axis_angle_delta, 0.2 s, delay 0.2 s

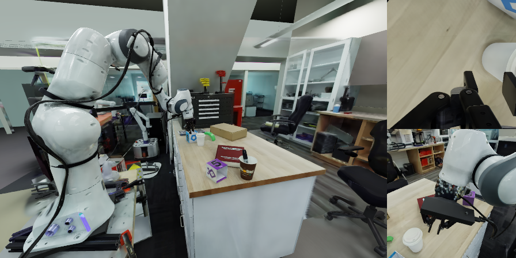R 556 437 150, 24 28 -93, 84 41 34, 30. Camera 214 -476 455, 35 89 -28, 93 -37 -2

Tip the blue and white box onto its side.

position: 1.2 8.3 -1.7; rotation: 0.30 0.06 -0.95 14.8; gripper: 3.0
